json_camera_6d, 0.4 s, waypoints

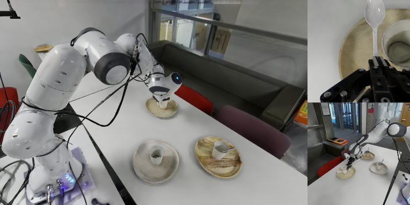R 30 -15 1093, -27 32 91, 96 15 23, 6. Camera 765, 3 -78 -63
{"arm": {"position": [0.030, -0.015, 1.093], "rotation": [0.057, -0.935, 0.351, 0.961, 0.146, 0.234], "gripper": 0.006}}

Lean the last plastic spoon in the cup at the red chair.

{"arm": {"position": [0.059, -0.069, 1.046], "rotation": [-0.325, -0.715, 0.619, 0.936, -0.151, 0.317], "gripper": 0.000}}
